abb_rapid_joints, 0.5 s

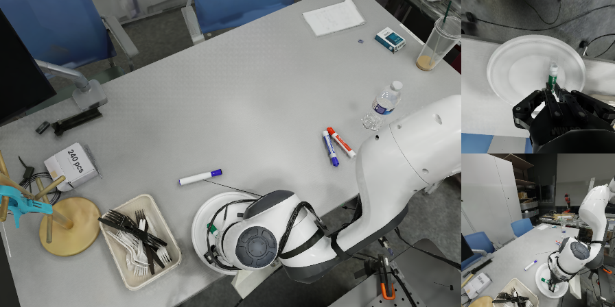R joints -49 52 60 -137 -106 139 86, 470 181 27, 31 3 -95, -14 99 -2, 18. Camera 277 276 934, 40 -24 -89, -53 -85 0
MoveAbsJ [-48.6,51.9,60.1,-137.3,-106.3,139.3,85.9], vmax, fine, tool0;
g_MoveTo 17.6;

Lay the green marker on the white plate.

MoveAbsJ [-48.4,54.0,60.0,-136.6,-106.7,139.0,85.8], vmax, fine, tool0;
g_MoveTo 0.0;
